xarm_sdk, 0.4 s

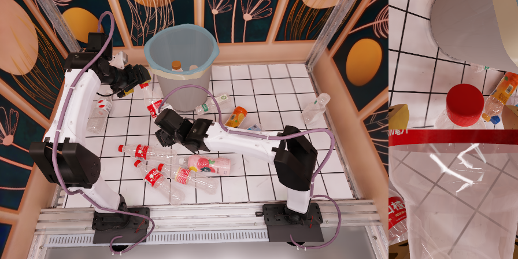R 285 130 151, 54 42 -73, 58 -82 -4, 56. L 404 222 269, 42 -38 -82, 18 -85 49, 69. Camera -107 26 855, 49 1 -87, -2 -100 -2
right.set_servo_cartesian([284.6, 129.9, 150.5, -176.9, -43.3, 33.0])
right.set_gripper_position(485)
left.set_servo_cartesian([403.8, 221.6, 269.3, 149.4, -17.1, 21.9])
left.set_gripper_position(604)

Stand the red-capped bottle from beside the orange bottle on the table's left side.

right.set_gripper_position(388)
left.set_servo_cartesian([408.2, 215.7, 264.5, 150.5, -16.9, 20.8])
left.set_gripper_position(612)
